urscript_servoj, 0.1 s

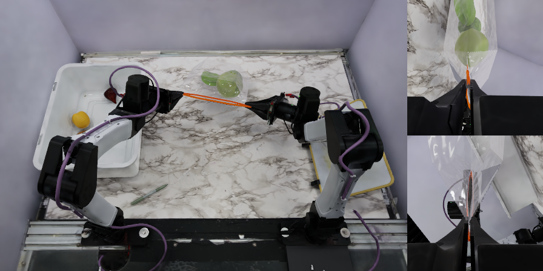R joints 3 108 43 49 -56 105, 385 -124 155, 48 86 -15, -48 12 -87, 5. L joints -17 89 51 9 10 -92, 414 117 177, 78 -41 -48, 48 -12 87, 7. Camera -195 16 970, 50 2 -87, 0 -100 -2
servoj([0.0534, 1.8811, 0.7422, 0.8635, -0.9846, 1.8241]) # right
rq_move(242) # right
servoj([-0.2968, 1.5595, 0.8895, 0.1632, 0.1746, -1.5980]) # left
rq_move(236) # left

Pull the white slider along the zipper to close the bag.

servoj([0.0540, 1.8833, 0.7435, 0.8610, -0.9983, 1.8332]) # right
rq_move(255) # right
servoj([-0.2957, 1.5593, 0.8875, 0.1600, 0.1857, -1.5991]) # left
rq_move(255) # left
